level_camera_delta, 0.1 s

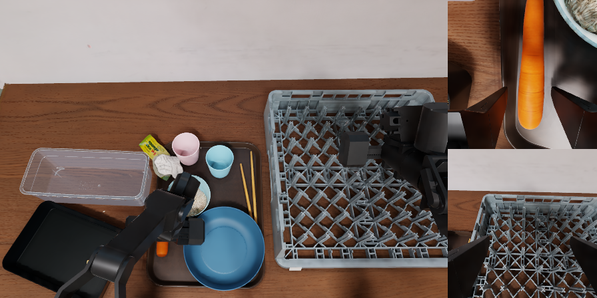R 301 529 304, -1 65 76, 100 -1 2, 86. L -160 806 159, -27 96 -1, 96 27 3, 47. Camera 837, 0 89 46, 100 0 0

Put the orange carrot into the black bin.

R500500500500500500500 L499507502500500500462
